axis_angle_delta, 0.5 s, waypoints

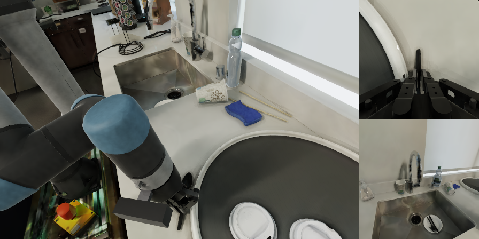R 307 -309 199, 14 -10 -99, -79 60 -17, 7. Camera 302 -478 627, 19 70 -69, 91 -38 -14

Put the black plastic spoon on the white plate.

position: 1.8 6.8 7.0; rotation: -0.06 0.05 1.00 9.9; gripper: 0.0
